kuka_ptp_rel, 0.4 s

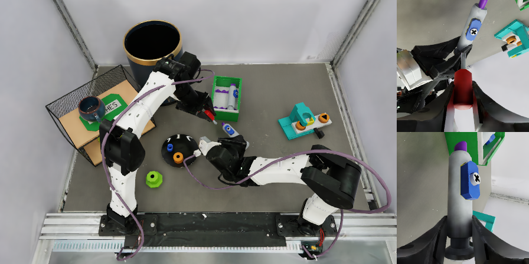R joints 62 94 43 6 54 -39, 286 -83 98, 90 -1 -44, 43 -21 88, 32. L joints -30 115 116 -80 22 -86, 319 19 215, -2 -42 -91, 82 -53 23, 22. Camera -157 31 965, 48 3 -87, 1 -100 -3

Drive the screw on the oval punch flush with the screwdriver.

R: GRIP(0.0)
L: PTP_REL {A1 -0.85, A2 0.23, A3 -4.22, A4 5.54, A5 0.41, A6 -6.20}
L: GRIP(0.0)
